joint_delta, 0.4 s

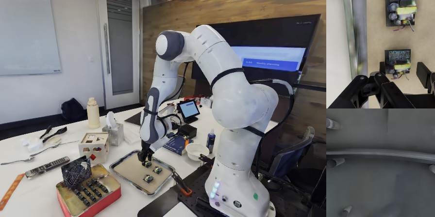R joints -6 48 1 -131 -13 180 -3, 466 -19 31, 0 1 -100, -16 99 1, 51. Camera -131 487 664, 65 -68 -35, -70 -71 6

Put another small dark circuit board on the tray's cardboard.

R438419528482485431436501
